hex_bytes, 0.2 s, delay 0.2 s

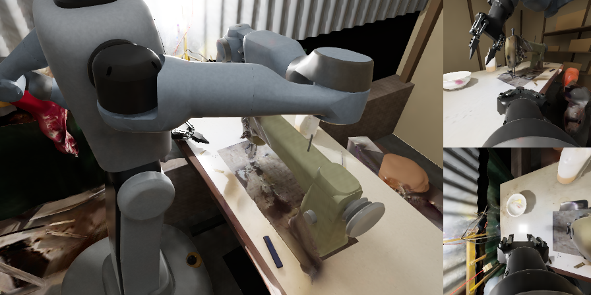R 10 630 939, -14 87 46, 40 48 -78, 45. L -48 726 824, 88 26 -39, -40 0 -92, 0. Camera 754, 0 67 74, 100 0 0

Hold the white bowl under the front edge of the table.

A0B83683371877582D8F9800800800800800800FFF
